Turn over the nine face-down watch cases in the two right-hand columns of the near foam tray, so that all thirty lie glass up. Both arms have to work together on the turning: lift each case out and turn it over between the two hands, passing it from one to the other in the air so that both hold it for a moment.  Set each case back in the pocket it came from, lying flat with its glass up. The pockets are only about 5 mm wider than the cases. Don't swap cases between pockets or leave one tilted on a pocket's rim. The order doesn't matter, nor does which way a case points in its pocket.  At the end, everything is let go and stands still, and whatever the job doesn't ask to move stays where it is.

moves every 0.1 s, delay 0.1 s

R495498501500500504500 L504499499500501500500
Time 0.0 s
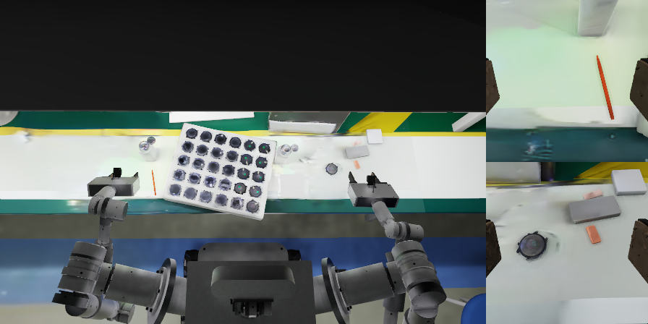C571 R619803341501564577600501497078e615776194 L394801340496584554600504501078e390792227

R492498501500501508500 L510498498499503500500
R481494503500503518500 L519497496499505500500
R472491504499503526500 L528495495499507500500
R462489506497503533486 L537495493498509500492
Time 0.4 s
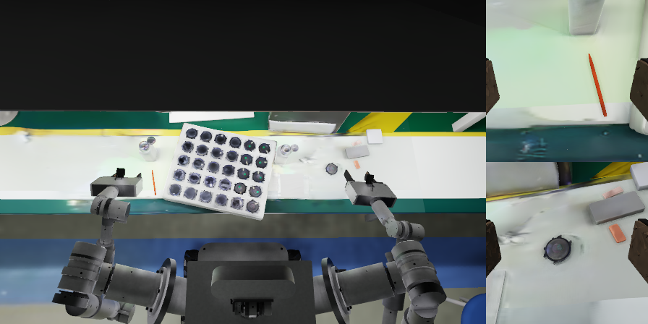C571 R612800342490563577598521495078e614778196 L399801340499585553600503497078e391792228

R454489508495504539486 L545494493498511500492
R447489510491503542495 L553495491498514500500
R442490511487502544500 L560496489498515500500
R440493511484501543500 L564497488498516499500
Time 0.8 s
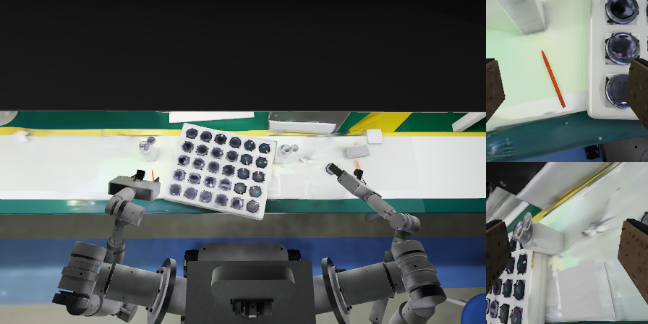C571 R591796346458555572568572485065e607785207 L419799336508586550598503480071e394794233

R438495512482499541500 L568498487499517499500
R442500511481498536500 L572499486500518499500
R445502509481497531500 L575499485500519499500
R454504507484497523500e494506521 L574501485500518499500e512503524
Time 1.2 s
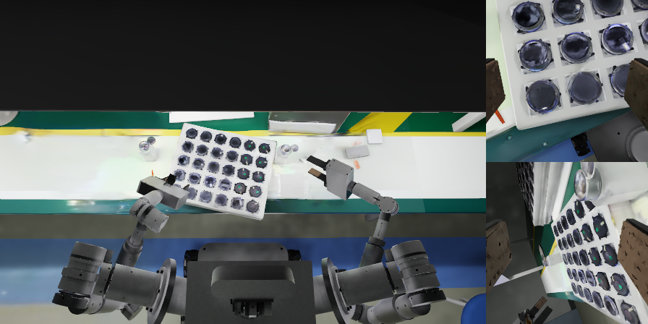C571 R565795350429540558518590461064e599791221 L448798331522586546590501456071e400795239

R461502506488497517500e500505515 L574503486500518499500e510502525
R474503504493498509500 L572507485501518499500
R485501503498499503500 L569510486502517498500
R494502501 L565512486502515498500
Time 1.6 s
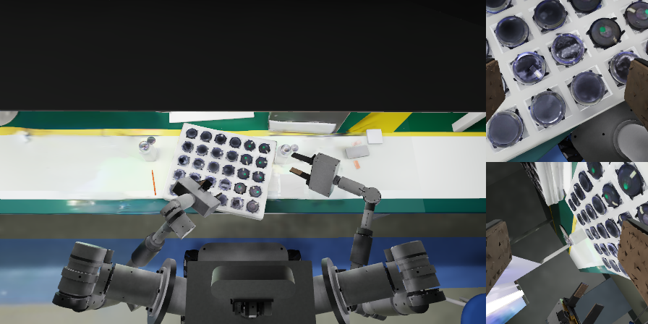C571 R551795352419531550500585448064e597793227 L479801326534585540576500435071e406796247

Re511501499 L559515487502514498500e504500520
R501501500e514501498 L552516488502512498500e500500522
R501501500 L545517489502510499500
R502502501 L537516491501508500500
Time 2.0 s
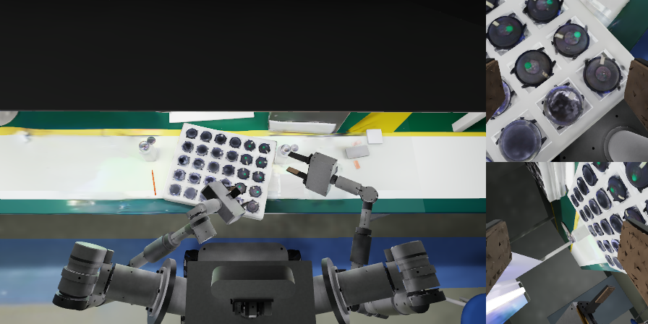C571 R548794352418530549500585448064e598793227 L504807321544583534562499422071e408796253

R502502500 L529517492501506500500
L520513494501504500500e497499513
Re509501500 L512511496e495499514
Re510501500 L505508498
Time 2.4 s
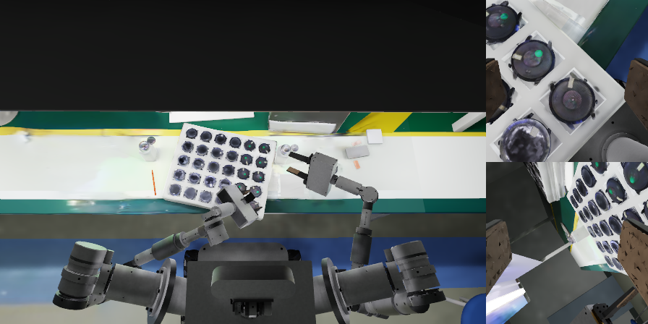C571 R549795352418530549500585448064e599793227 L515813318547582532556500417071e410796256

L501505498
L500503497
L499501497e496500505
L499500498e497500505
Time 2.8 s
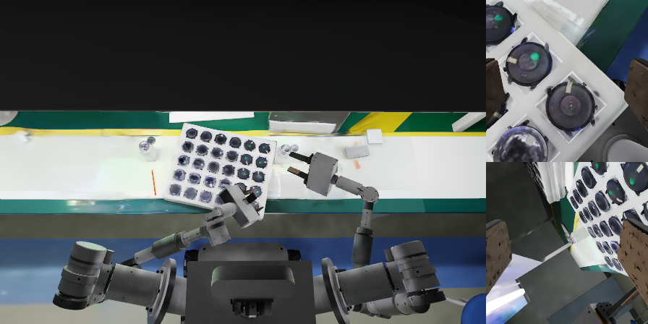C571 R549795353419530550500585448064e600793227 L517815319548582532556500417071e409796258

hold
hold
L500500498
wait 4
L500501498
L501502495500502500500
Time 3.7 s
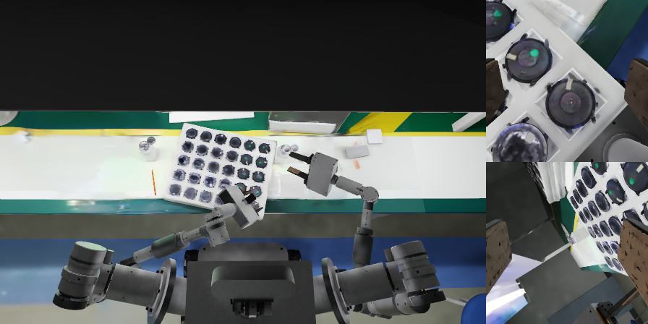C571 R549795353419530550500585448064e601793227 L517816318547582532556501417071e408796258

L500508496
L500513497
L500515498500500500478
L500517500500500500478e491500501
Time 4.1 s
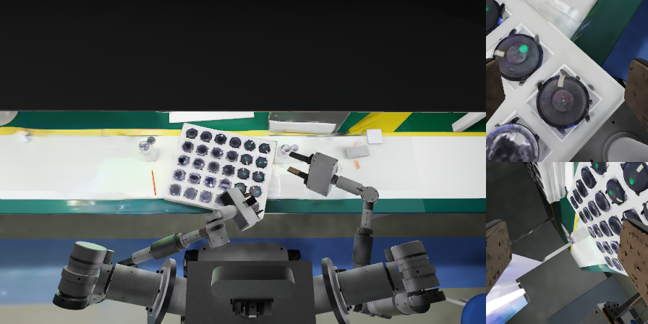C571 R549795353419530550500585448064e601793227 L517818317548582531554500416071e407796258

L500513500500499500493e493500502
L499509500
L500505500
hold
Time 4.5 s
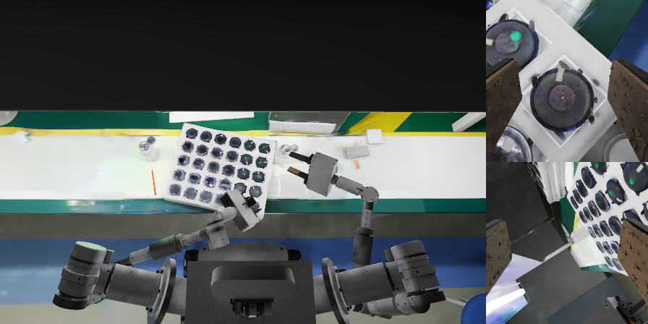C571 R549795353419530550500585448064e601793227 L517824316548582532555500416050e404796258

hold
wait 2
L500502500
L499504500
L499507501
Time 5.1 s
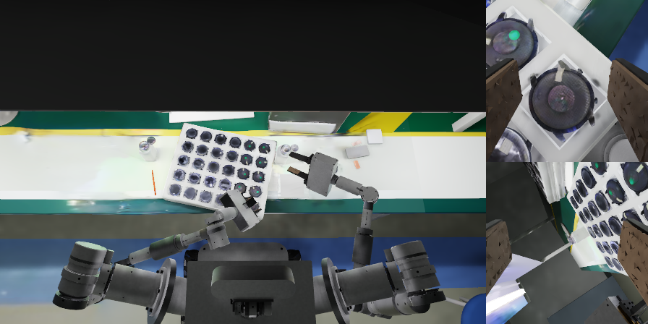C571 R549795353419530550500585448064e601793227 L517824316548582532555500416050e403796257

L499509501
L499509500
L499510500
L500508500
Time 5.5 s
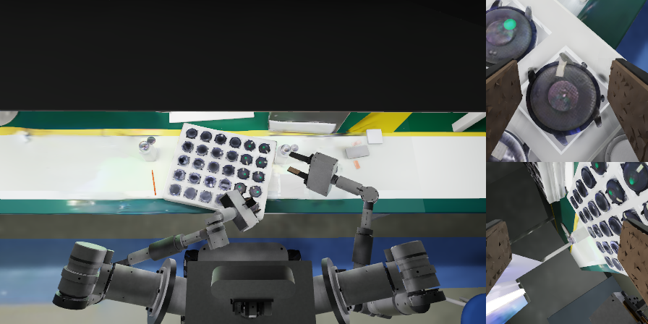C571 R549795353419530550500585448064e601793227 L517828317548582532555500416050e402796257

L500505500
L500503500
L500502500
hold
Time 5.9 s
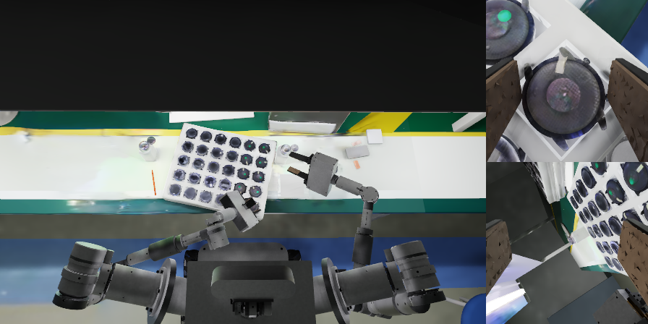C571 R549795353419530550500585448064e601793227 L517830317548582532555500416050e401796256

hold
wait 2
L500501500500499500485
L500501500500499500485
L500500500500500500489
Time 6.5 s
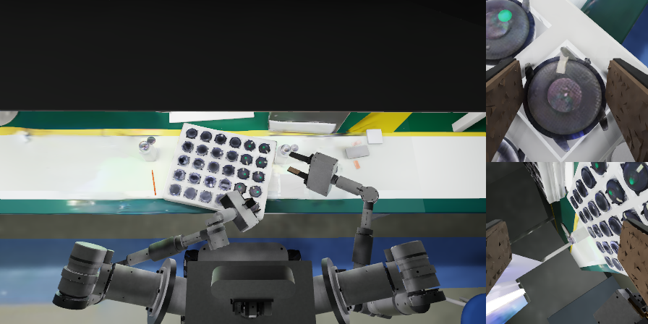C571 R549795353419530550500585448064e601793227 L517830317548582532555500417047e402796256

L501499500499500500489
R499500501 L501495501499499500489
L500491501
L500487503497495496490
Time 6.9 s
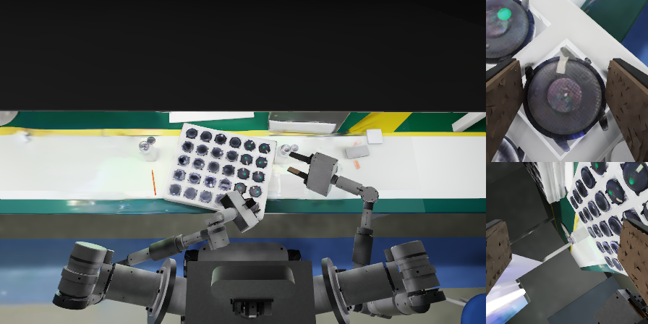C571 R549795353419530550500585448064e601793227 L517830317547582532556500417047e402796256

L500484506494490493490
L499480511489485490490
Re506500500 L498478515486481488490
Re506500500 L498476518483477485490
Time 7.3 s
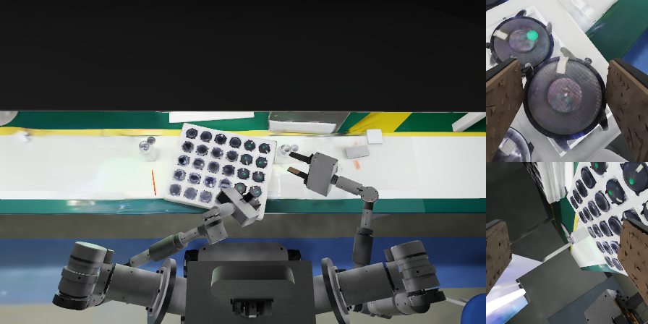C571 R549795353419530550500585448064e601793227 L517824320551581531566487426047e405796253

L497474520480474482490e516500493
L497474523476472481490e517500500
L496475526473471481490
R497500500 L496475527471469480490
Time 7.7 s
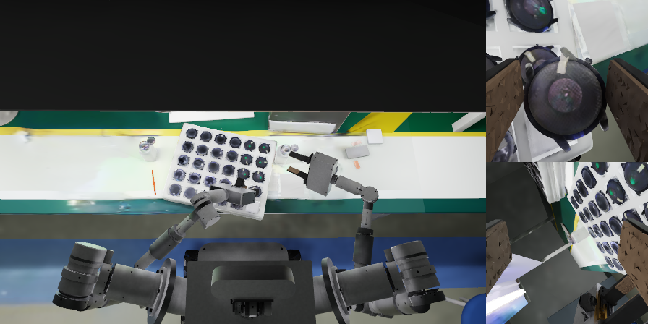C571 R549795353419530550500585448064e602793227 L514812330560575527580446473043e413796249

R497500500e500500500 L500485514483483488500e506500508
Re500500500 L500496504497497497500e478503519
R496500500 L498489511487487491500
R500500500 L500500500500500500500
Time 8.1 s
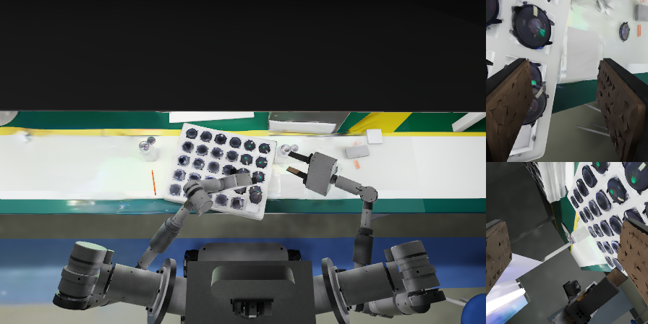C571 R548795353419530550500585448064e602793227 L513807335565572525574432502037e417796251

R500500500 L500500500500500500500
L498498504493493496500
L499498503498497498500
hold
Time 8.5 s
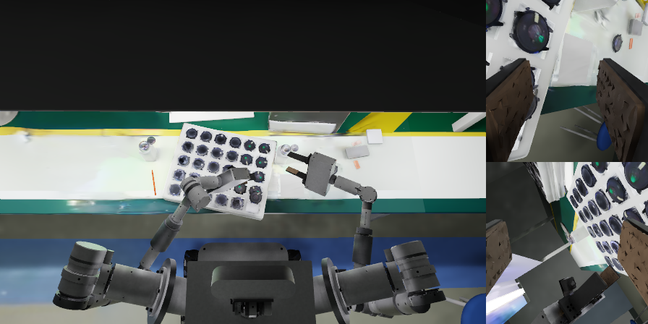C571 R548795353419530549500585448064e602793227 L513805338567570525569429515036e420796250

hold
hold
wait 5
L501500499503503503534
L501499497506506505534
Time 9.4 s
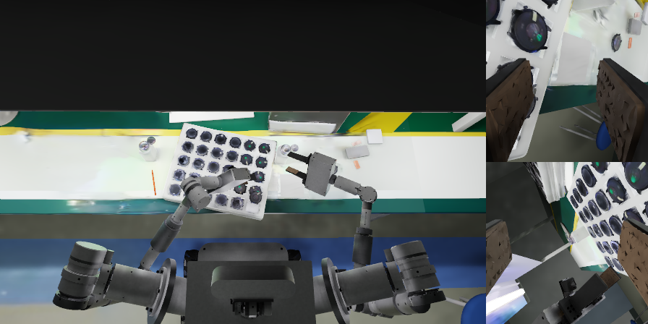C571 R548795353419530549500585448064e602793227 L513805337567570525569429514045e419796251

L503498494513513508515e469501530
L505498492519519512500e462500541
L507501489523524516500
L507502489525527518500
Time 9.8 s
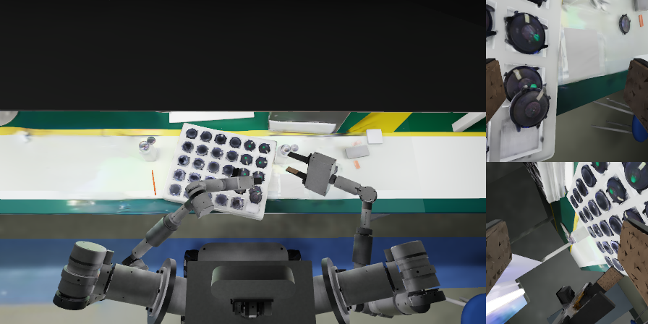C571 R548795353419530549500585448064e602793227 L515805334562574526578440482070e410795262

L509506487525529519500
L507512488524529520500
L507514488520527517500
L506518489517523515500
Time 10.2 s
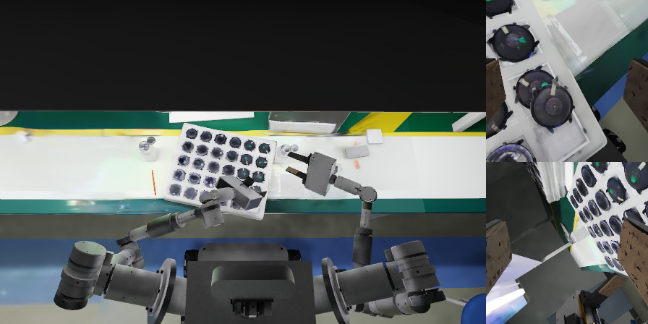C571 R548795353419530549500585448064e602793227 L519807329554579529573473437070e405792277

L504520493512516511500
L502519496507510506500
L500517498503504503500
L499515501
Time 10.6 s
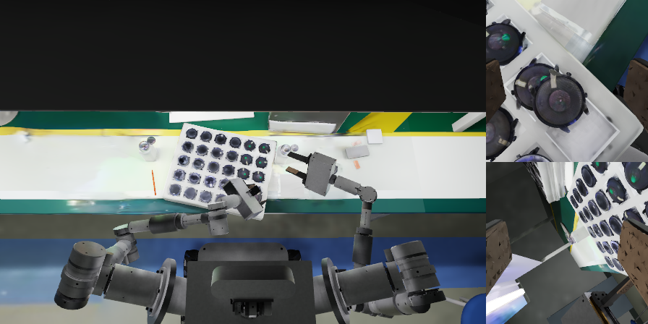C571 R548795353419530549500585448064e602793227 L521816325548582531556499417070e402789285

L500511500
L500507500
L500503500
hold
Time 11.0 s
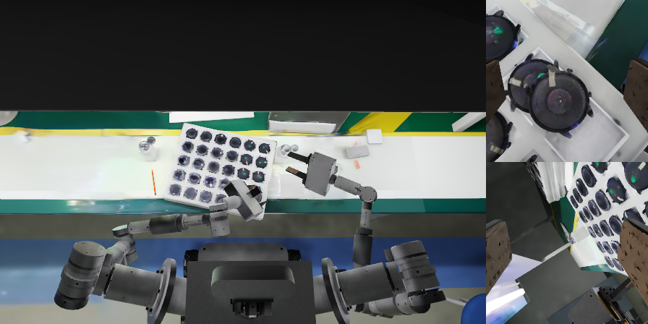C571 R548795353419530549500585448064e602793227 L521820325548582531555500417070e401789284

hold
hold
L499501501503500500489
L499501501507500500489
L498504501508500500500
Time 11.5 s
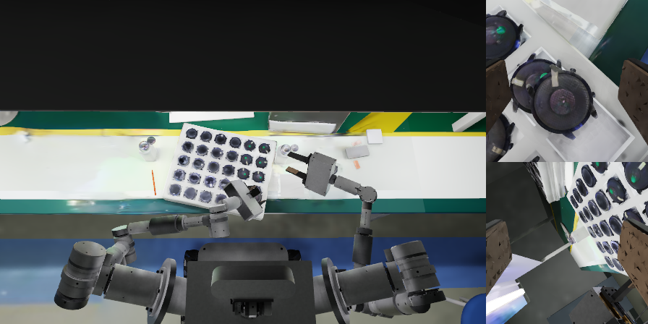C571 R548795353419530549500585448064e602793227 L521820326547581534556503417062e400790284

L498507501507501500500
L498511501504500500500
L499513500
L500512500
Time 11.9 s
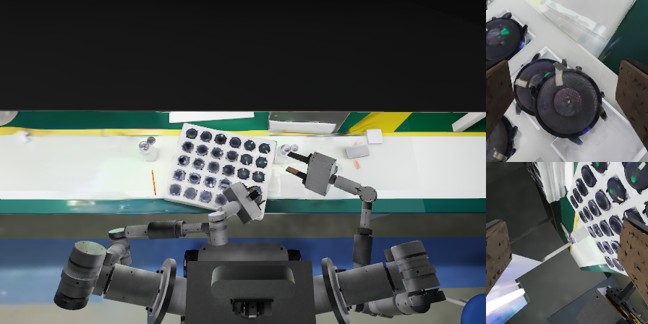C571 R548795353419530549500585448064e602793227 L520823326548578541555509417060e397790282

L500511500
L499508500
L499505500
L500502500500500500475
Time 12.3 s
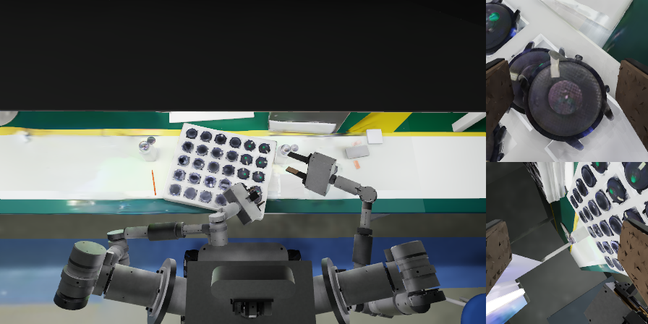C571 R548795353419530549500585448064e602793227 L520827326548578541555509417060e396790280

L500501500500500500475
L500500500500500500488
L500500500500500500489
L500500500500500500489
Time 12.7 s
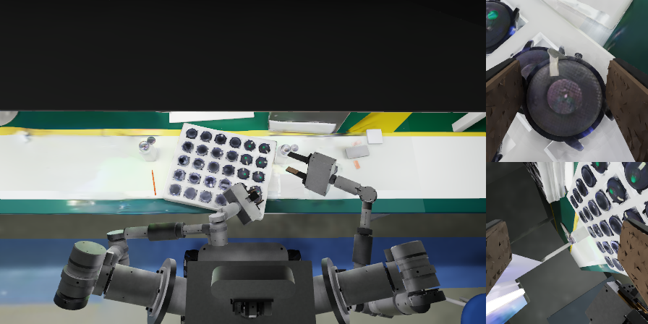C571 R548795353419530549500585448064e602793227 L520828326548578541555509417047e396790280

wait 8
L500496500
L500493500499499499490
L500490503496496496490
L499487504494493494490
L498484507491488491490
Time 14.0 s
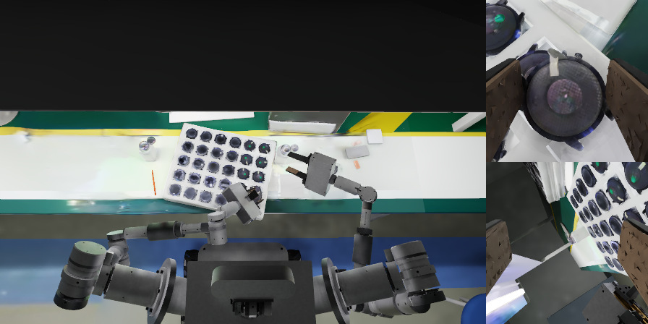C571 R548795353419530549500585448064e602793227 L520825327549577540559505419047e396791279

L497483509488485488490
L496481512484482485490
L496480513481479483490
L495479516479477481490
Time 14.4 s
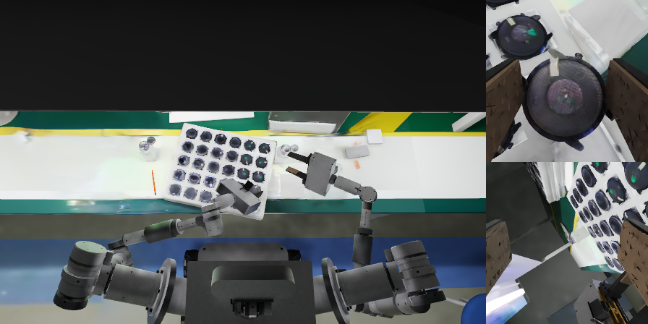C571 R548795353419530549500585448064e602793227 L518818331553576538573481434047e397793273

L495479516476476480490
L494479518473474480490
L495479518471473479490e530504478
R497500500 L495480518469473479490
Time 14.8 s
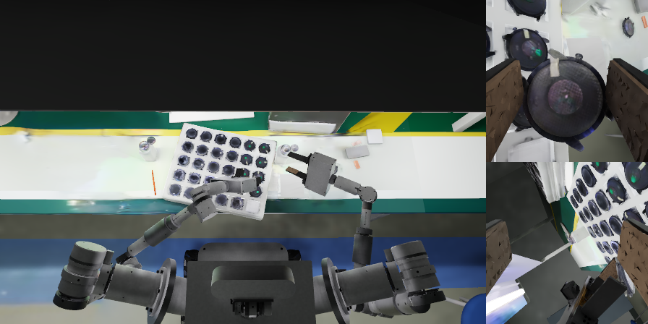C571 R548795353419530549500585448064e602793227 L516808339564570531577437486047e406796262

R493500500 L494482517468474480490
R485500500 L496484516468475481490e517499502
R480500500 L497485514468477482490e510499508
R475499500e496500499 L496487513470479484490
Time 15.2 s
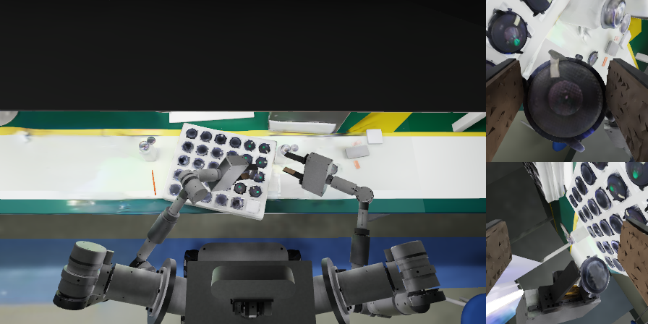C571 R544796353419531550500585447064e600793227 L514801345573564525548427548047e417796258

R471499500e497500499 L497489512471481485490
R470500499 L499492510474484487490e502499510
R470500500 L501493507476486489490e493500513
R473500500 L498498506481489493490
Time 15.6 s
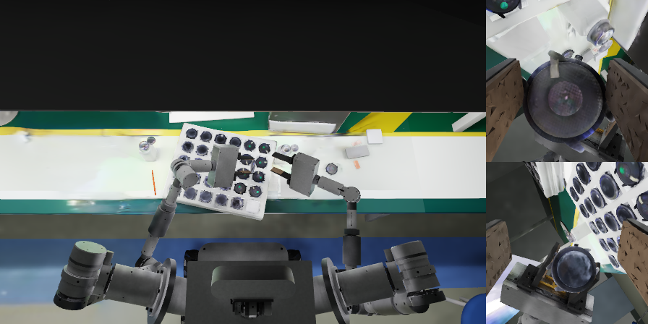C571 R533795353419531550500585447064e597793226 L513797349579558520518446582047e422795259

R477499500e503501502 L499499503485492494490
R484499500e510503503 L500499501489494495490e487501507
R490500499 L501500501494497497490e477502510
R496501500 L498502501
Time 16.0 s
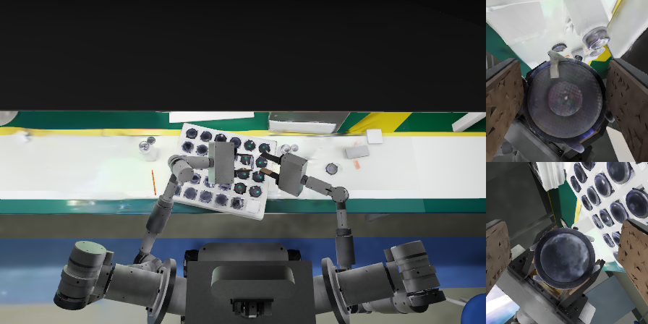C571 R522795352418530549499585447064e596793227 L513796351582554517501468595047e420795262

hold
hold
hold
R496500500
R492500501
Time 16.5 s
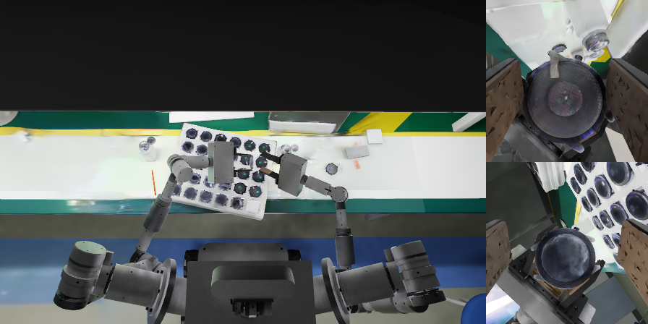C571 R522795353419530550500585447064e596793227 L512796352582554517501469595047e417796264

R487501501
R483501501e505502505
R486500501e509503506
R490500500
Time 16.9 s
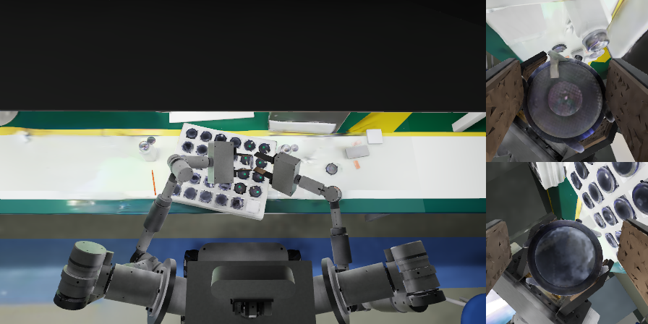C571 R516795353418530549499585447064e596794228 L512796352582554517501469595047e417796264

R495500500500500500471
R498500500500500500471
R500500500500500500488e509502502
R500500500500500500489e509502502
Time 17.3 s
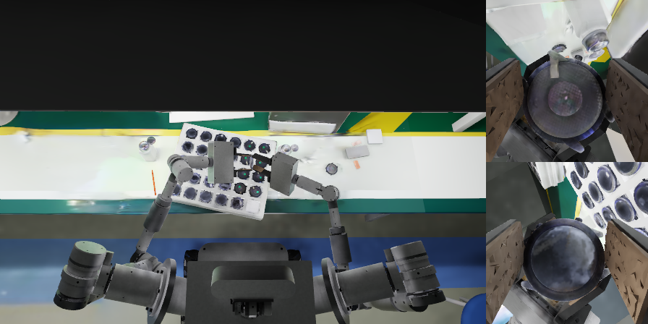C571 R515796353419531550500585447047e597794229 L512796352582554517501469595047e417796264

R500500499500500500489
hold
hold
L500500500500500500518
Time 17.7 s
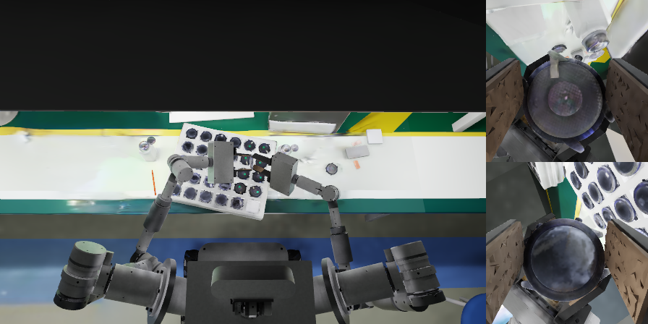C571 R515796353419531550500585447047e598794230 L512796352582554517500469595047e417796264

L500500500500500500518
L498500500500500500506e480500509
L497500500e475500511
R501500498502501493490e506501500 L485501500
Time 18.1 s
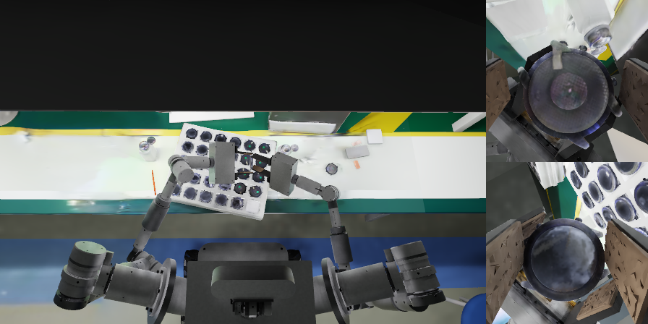C571 R514796353419531550500585447047e598794229 L513796351583553517501469595064e413796265

R501499495505503487490e505500497 L475501501
R502500486509503478490 L464501501
R502501478510503470490 L455501500e472500493
R503508471510503462490 L450501500e471500491
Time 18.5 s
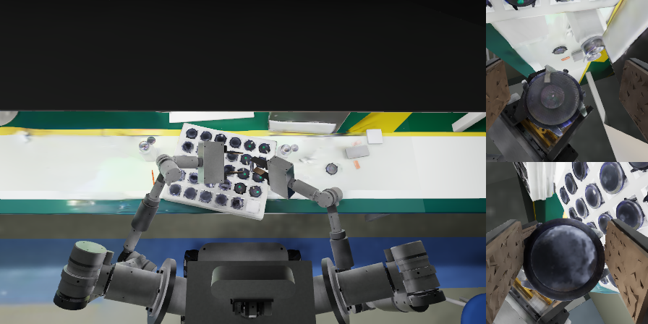C571 R515796350428542555516587454047e599794228 L504795351583553517501469595064e406796265

R503512465510501456490 L448501501
R502516462506498454490e479499506 L451502501
R500519461503497453490e479504522 L457501500
R500508478502498473490e490505521 L476501500e491499496
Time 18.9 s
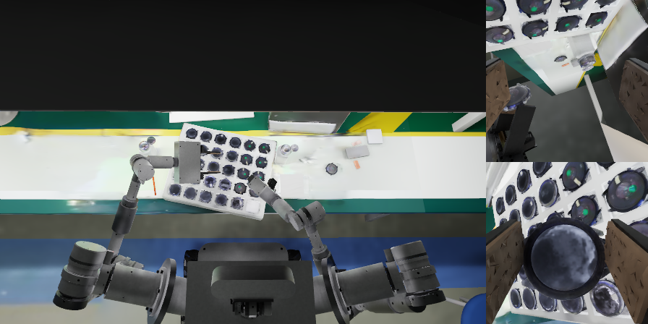C571 R516803333471573562572559464047e589792224 L480796352583553517501469595064e394796261

R498499495501499494490e505506518 L494501501e500500499
R501510487499498482490 L493500500
R500510486498498483490e492503523 L492500500e496500499
R498501496499499496490e505506524 L497500500e499500499
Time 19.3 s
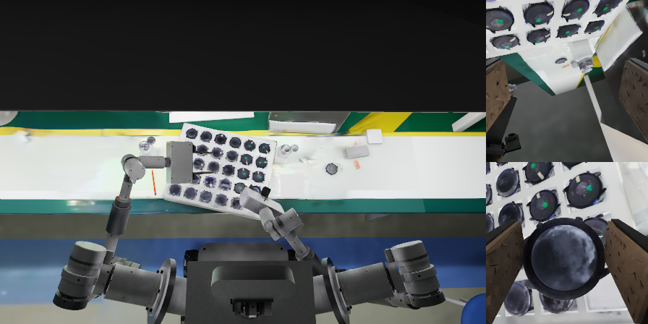C571 R516807326490579561586538466047e585793233 L475796351583553517501469595064e391795260

R500510486499497482490 L492500500
R500520477496496473490 L492500500
R498511488497498486490e491500525 L497501500e498500500
R498511490497498487490e494501531
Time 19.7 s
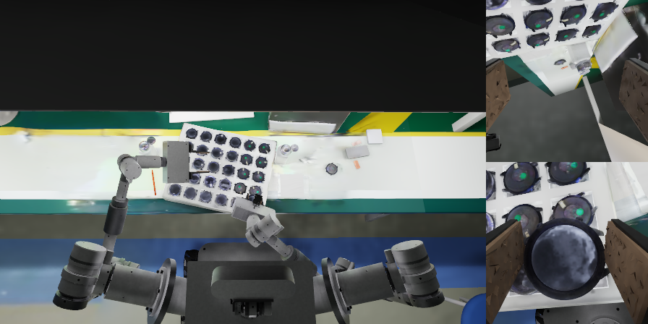C571 R516811320506582558594516469047e581794240 L472796352583553517500469595064e390795259

R500519492498496487490
R499522496499495494490
R500519499499494498490
R501516500499494499490e518505517
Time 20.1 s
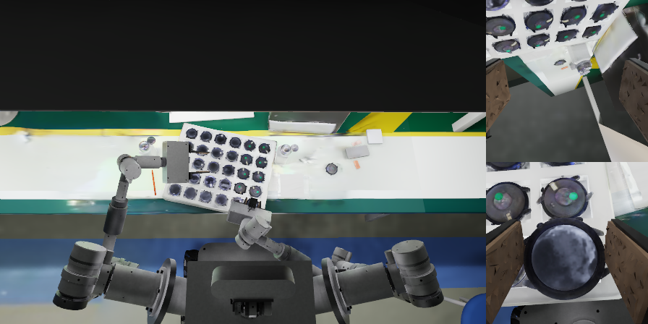C571 R515818318514582556596502474047e581794248 L472796352583553517500469595064e390795259

R500512500500496499490e516504521
R500508501501497500490
R501503501
hold
